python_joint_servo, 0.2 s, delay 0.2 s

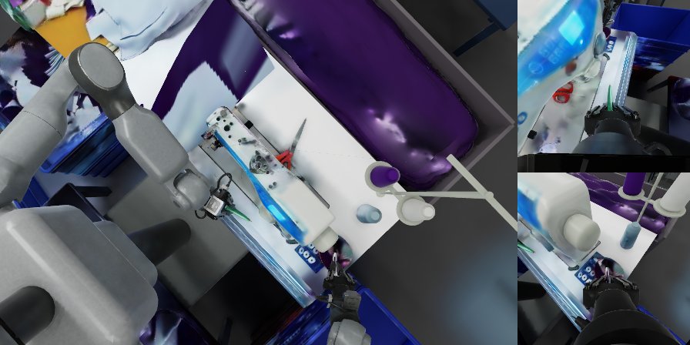R joints 19 5 -95 89 60 -11 -24, 405 -439 55, 35 30 -89, 65 -76 -1, 12. L joints -6 -70 87 -103 -82 39 -26, 284 -100 46, 10 -39 -91, -96 -28 1, 16. Camera 390 -113 1280, 3 4 -100, 73 -69 0
right.servo_j([0.324, 0.096, -1.660, 1.547, 1.052, -0.197, -0.415])
right.gripper.move(0.012)
left.servo_j([-0.109, -1.221, 1.514, -1.805, -1.435, 0.677, -0.450])
left.gripper.move(0.016)

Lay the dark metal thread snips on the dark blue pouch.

right.servo_j([0.329, 0.096, -1.654, 1.545, 1.051, -0.197, -0.416])
right.gripper.move(0.000)
left.servo_j([-0.190, -1.352, 1.639, -1.689, -1.395, 0.593, -0.295])
left.gripper.move(0.001)
